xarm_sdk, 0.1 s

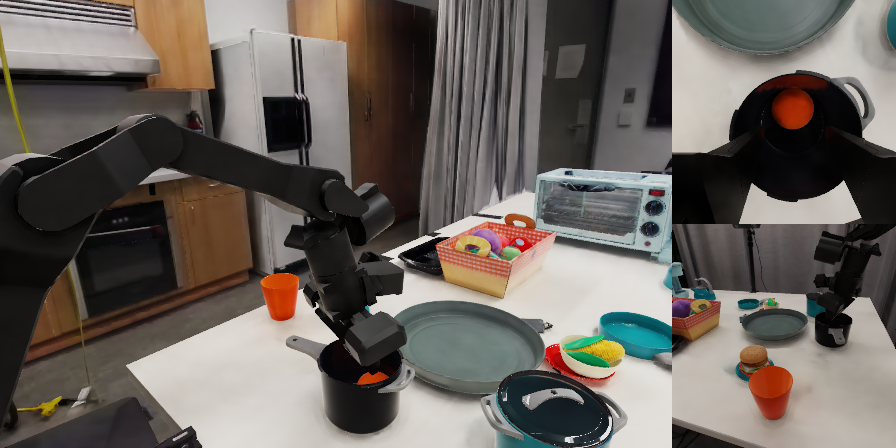R 442 32 85, 25 -6 -97, -25 -97 0, 56. Camera 128 -326 403, 59 76 -27, 78 -63 -4
arm.set_servo_cartesian([442.1, 31.5, 84.8, -179.8, -14.9, -14.5])
arm.set_gripper_position(554)

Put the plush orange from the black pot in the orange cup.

arm.set_servo_cartesian([446.0, 30.1, 73.5, -179.7, -14.9, -14.5])
arm.set_gripper_position(551)
